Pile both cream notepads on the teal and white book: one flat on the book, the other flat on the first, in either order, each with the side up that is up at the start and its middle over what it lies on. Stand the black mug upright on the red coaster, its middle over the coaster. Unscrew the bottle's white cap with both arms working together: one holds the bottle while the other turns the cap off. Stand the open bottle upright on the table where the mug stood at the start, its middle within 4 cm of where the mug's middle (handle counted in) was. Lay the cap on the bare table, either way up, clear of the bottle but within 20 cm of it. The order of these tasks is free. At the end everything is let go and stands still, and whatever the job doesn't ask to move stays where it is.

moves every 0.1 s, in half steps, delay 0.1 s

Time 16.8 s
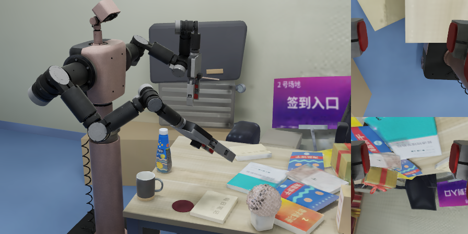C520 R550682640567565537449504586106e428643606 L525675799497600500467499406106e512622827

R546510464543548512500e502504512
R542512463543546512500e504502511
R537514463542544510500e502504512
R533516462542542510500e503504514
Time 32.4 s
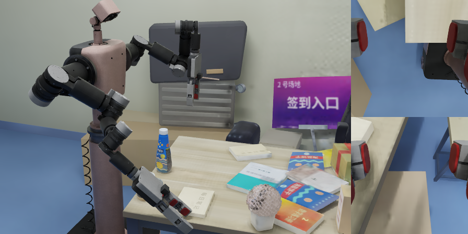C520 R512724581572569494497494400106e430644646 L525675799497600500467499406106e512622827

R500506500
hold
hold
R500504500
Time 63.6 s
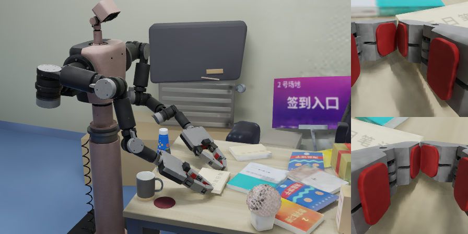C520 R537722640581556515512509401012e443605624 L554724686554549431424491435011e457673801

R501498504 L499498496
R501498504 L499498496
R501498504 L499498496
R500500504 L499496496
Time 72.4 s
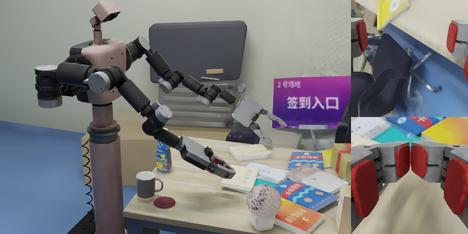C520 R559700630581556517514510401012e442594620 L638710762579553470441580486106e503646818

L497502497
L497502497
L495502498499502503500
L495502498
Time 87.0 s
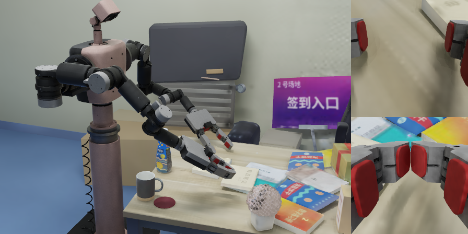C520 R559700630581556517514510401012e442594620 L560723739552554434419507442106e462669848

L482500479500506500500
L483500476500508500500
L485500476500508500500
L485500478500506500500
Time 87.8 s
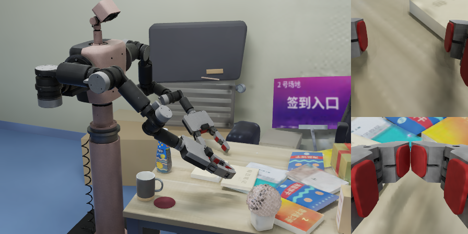C520 R559700630581556517514510401012e442594620 L554723729546553429414508450105e465669847

L500490504
L504482516
L506470515500500500460
L503460509500500500460
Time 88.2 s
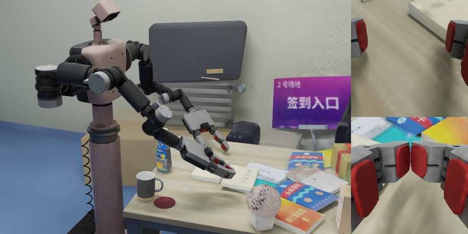C520 R559700630581556517514510401012e442594620 L554721730545554428413508451088e467668849

L503456508500502500460
L503454508500502500460
L501474504500500500488
L500494500500500500489
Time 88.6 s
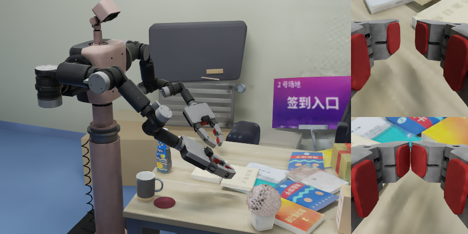C520 R559700630581556517514510401012e442594620 L554712732544554428413508452019e470665852

hold
hold
hold
hold
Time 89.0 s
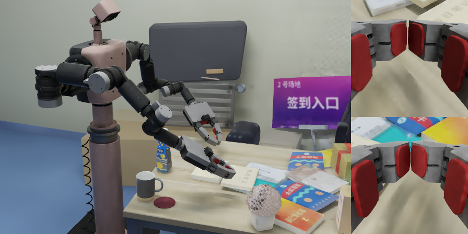C520 R559700630581556517514510401012e442594620 L555711732544553428413508452011e470664852

hold
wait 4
L506502500500498500500e496504495
L519510499496490501500e494508489
L528518496493484505500e494510485
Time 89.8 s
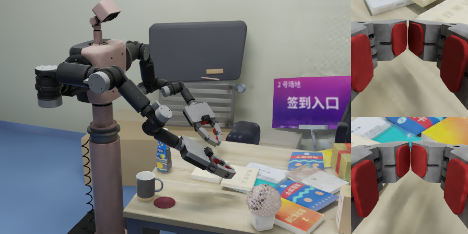C520 R559700630581556517514510401012e442594620 L556712732546553429414507450012e470665851

L531526493491482505500e494514479
L526528484489480506500e493516475
L514530474488484507500e493516470
L500528464488490507500e493514470
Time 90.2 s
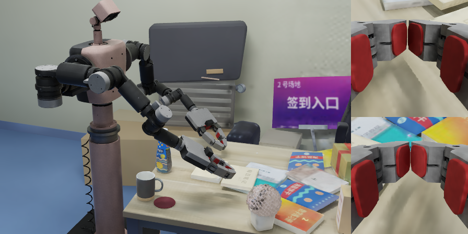C520 R559700630581556517514510401012e442594620 L562717729553550432422498437012e468668847

L491526463490494508500e494512472
L485518465493496505500e496510478
L487510477496498501500e498506488
L494504489e499502496
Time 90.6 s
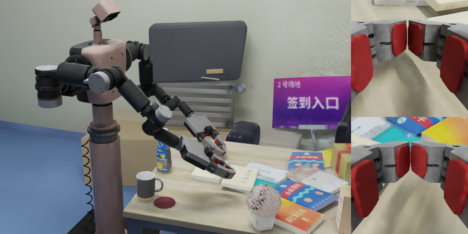C520 R559700630581556517514510401012e442594620 L560722722555548431425490434012e467670842

hold
hold
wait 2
R496504508e501500502
R489512529503496501500e502504506
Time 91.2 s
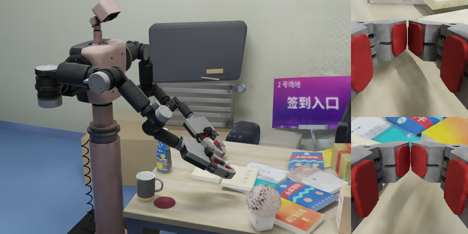C520 R559700630581555517514510401012e442594620 L559722721554548431425490434012e467671841

R479524553505492502500e503510509
R470532570507492502500e505514513
R464538581507494502500e506516517
R460538583507496502500e507518519
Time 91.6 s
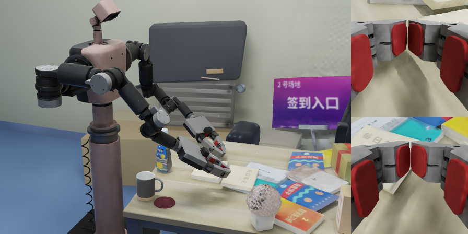C520 R555705643580555523519514403012e442596622 L559722721554548431425490434012e467671841

R457536575506498500500e506520521
R459536562e506522523
R460536547e505522524
R464534530500504500500e504520522
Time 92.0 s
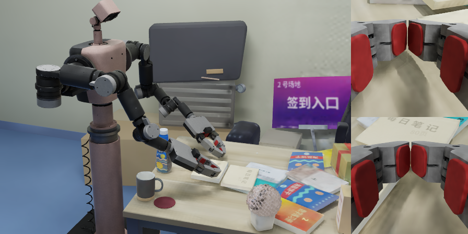C520 R546712658580554526520517404012e444600627 L559722721554548431425490434012e467671841

R467532514496506500500e503520520
R467532502492506501500e502516518
R473528495492506501500e502514516
R479520490494506500500e500510513
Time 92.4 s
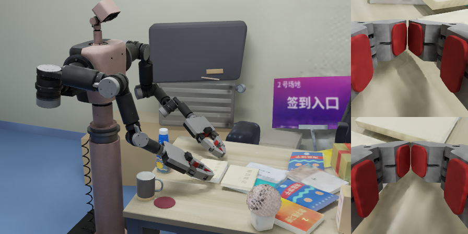C520 R539719660581555520516513402012e444603631 L559722721554548431425490434012e467671841

R487512494e500506506
R495506498e501502502
hold
hold
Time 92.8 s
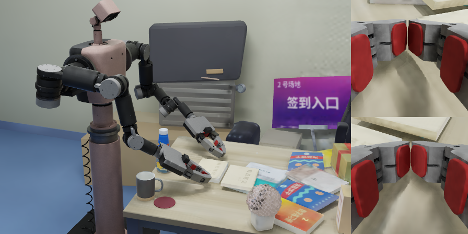C520 R537721659582555518514511402012e444605632 L559722721554548431425490434012e467671841

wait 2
R501502502 L500502500
L499504498
R501504502 L499504498
R501506502 L499504498
R501504504 L499504498
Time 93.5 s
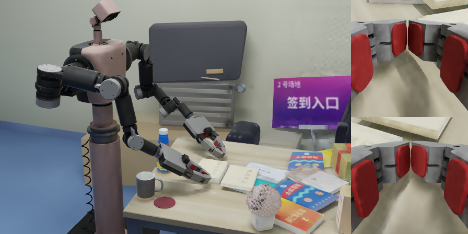C520 R537722659582555518514511402012e444606632 L559723721554548431425490434012e467671841

R501504504 L499504498
R501504504 L499506498
R501504502 L499506498
R501504502498502501500 L499504498
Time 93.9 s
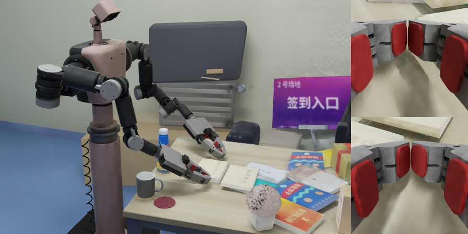C520 R537723660582555518514511402012e444607633 L559724720554548431425490434012e466671840

R501504504 L499504498
R502504506 L499504498
R501506502 L499504498
R501504502 L499504498
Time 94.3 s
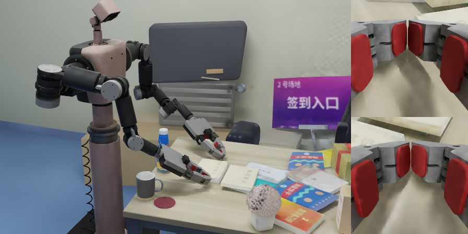C520 R537724660582555517513510401012e445607634 L559724720555547431425490434012e466672839

hold
R501502502 L500504500
R501504502 L500506500
R501506502 L500506500
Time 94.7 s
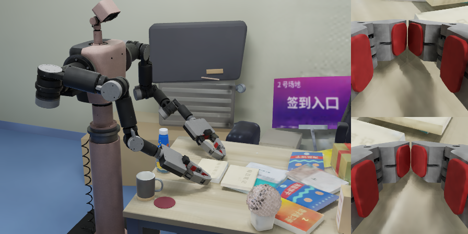C520 R538724660582555517513510401012e445608634 L559725719555547431425490434012e466672839

R500506500 L500506500
R500506500 L500504500
hold
L500504500
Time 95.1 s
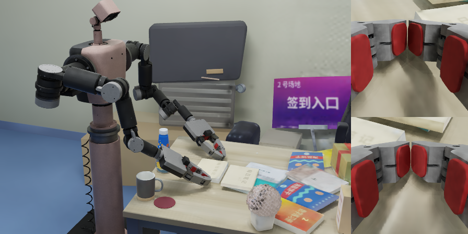C520 R537725661582555517513510401012e444609634 L559726719555547431425490434012e465672838

R500504500 L498506501
R500506500 L498506501
R500506500 L500506500
R500506500 L500504500
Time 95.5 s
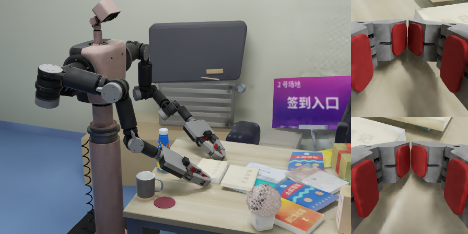C520 R538726661582555517513510401012e444609634 L559727719555547431425490434012e465672838

L500502500
R500502500 L500504500
R500500500 L500500500
L500500500
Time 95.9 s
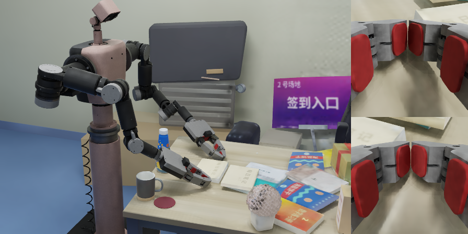C520 R537726661582555517513510401012e444610634 L559727719555547431425490434012e465672837

hold
L498500501
L499498503
hold
hold
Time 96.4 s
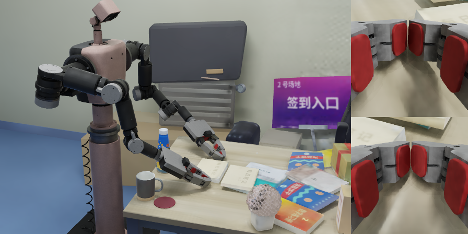C520 R537726661582555517513510401012e444610634 L559727719555547431425490434012e465672838

hold
R501496504 L499496496
R502494506 L498490494
R505496513 L496494489
R506500517 L494498485
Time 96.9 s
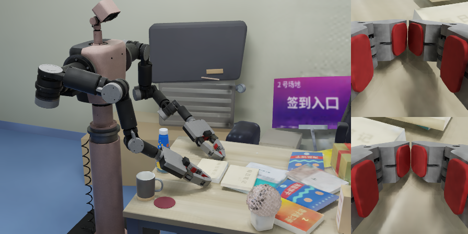C520 R538726661581556516513510401012e444610635 L559726719555548431425490434012e465672837

R505500513 L495498487
R502500512 L496500489
R503500514 L495498487
R503500509 L497498491
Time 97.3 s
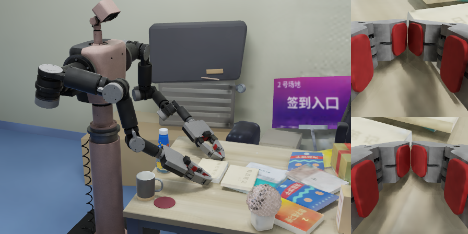C520 R539726664582556516513510401012e444610636 L558726716555548431426490434012e464673835

R503498509 L497498492
R502498512 L497498491
R503498509 L497498491
R503498509 L497498491
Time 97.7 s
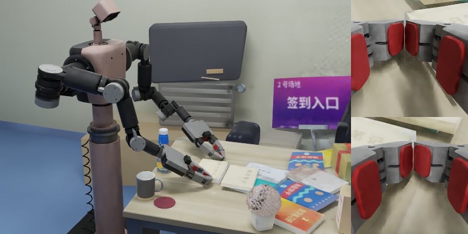C520 R539726665581556516512510401012e444610637 L558726715555548431426491434012e464674834

R502496510 L497496491
R502496510 L495496491
R503498509 L495496493
R503496508 L498498494
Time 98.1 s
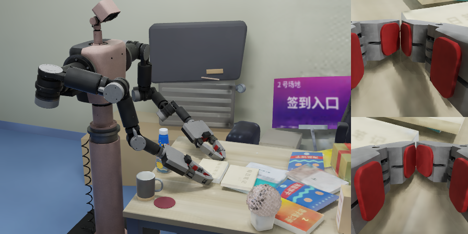C520 R540726666581556516512510401012e444610638 L557726714555548432426492434012e464674833

R501496508 L498496494
R502496510 L495496493
R502496510 L495496493
R501498508 L497496492
